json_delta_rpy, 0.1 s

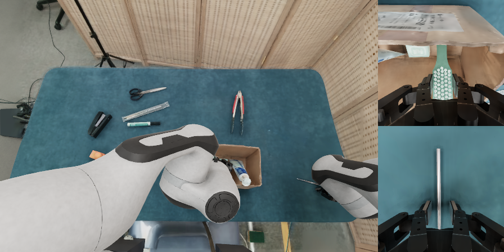R 348 -548 19, 0 1 -100, -98 22 0, 30. L 395 -98 134, 49 0 -87, 0 100 0, 30. Camera 229 -33 852, 37 2 -93, 6 -100 0

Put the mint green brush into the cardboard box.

{"left": {"grip": 0.00}}
